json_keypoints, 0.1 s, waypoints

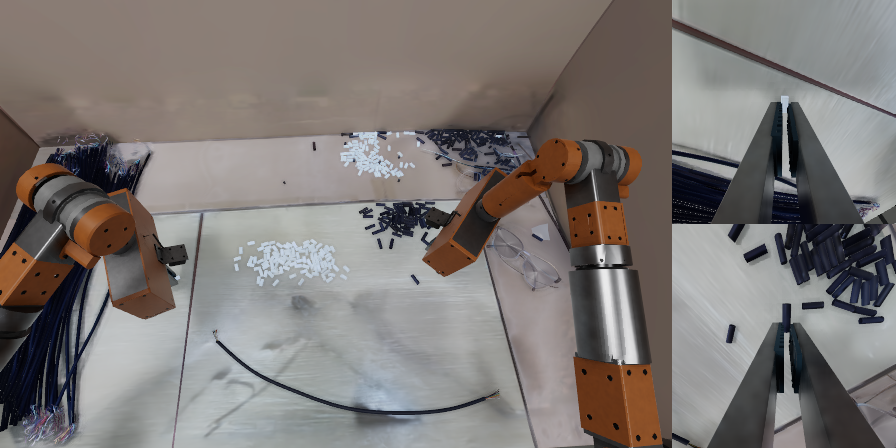R 604 -228 38, 6 13 -99, 77 -63 -4, 4. L 561 239 35, 0 0 -100, -93 -36 0, 3. Camera 379 -3 615, 43 -7 -90, -5 -100 5
{"right": {"points": [596.8, -244.4, 156.6, 594.5, -220.9, 38.4, 613.0, -236.1, 37.4]}, "left": {"points": [561.4, 239.1, 155.1, 550.3, 235.3, 35.1, 572.2, 243.7, 35.1]}}

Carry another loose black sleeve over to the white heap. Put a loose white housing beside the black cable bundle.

{"right": {"points": [585.1, -229.3, 158.1, 584.5, -204.2, 40.3, 601.0, -215.5, 39.5]}, "left": {"points": [560.8, 261.5, 147.1, 550.7, 259.0, 27.2, 570.0, 264.1, 27.1]}}
